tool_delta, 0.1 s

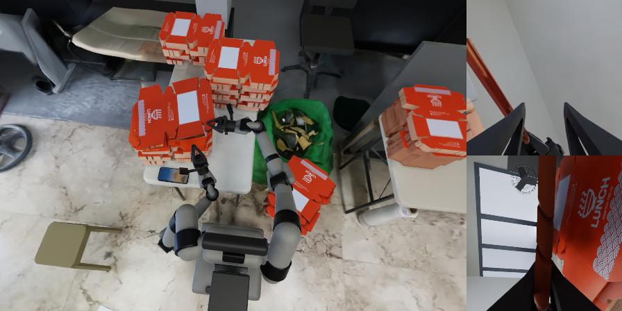R -99 954 599, -97 13 20, 17 97 19, 10. L -163 966 472, -29 -70 65, 28 -71 -64, 40. Camera 1244, 2 91 41, 100 -2 0

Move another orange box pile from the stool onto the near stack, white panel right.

R488512510502503507490 L500500500500500500501
